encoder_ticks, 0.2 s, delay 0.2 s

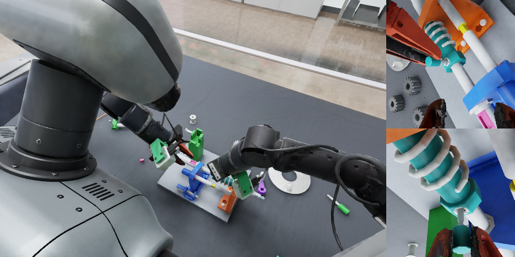R joints 27 139 -40 -30 -74 -140, 331 -93 140, 17 36 -92, -88 48 3, 10. L joints -23 146 -35 45 60 23, 293 -8 177, 18 -68 -71, -61 50 -62, 28. Camera 4 -197 696, 57 33 -76, 50 -87 0
2353,3625,1595,1712,1211,454,10,1781,3707,1646,2564,2736,2304,28

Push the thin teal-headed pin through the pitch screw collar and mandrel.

2318,3626,1584,1693,1205,444,0,1781,3707,1646,2564,2736,2304,27
